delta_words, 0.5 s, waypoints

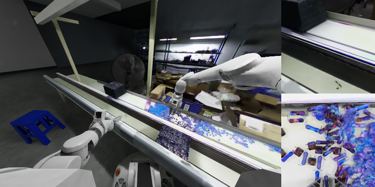R 317 566 579, 2 100 8, -83 -3 56, 8. L -212 453 428, 0 46 89, 100 0 0, 118. Base. Camera 709, 0 51 86, 100 0 0

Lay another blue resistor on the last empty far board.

R left 1 down 4 near 1 tipaway 0 open 1 L right 0 tipaway 0 open 1 B500500500
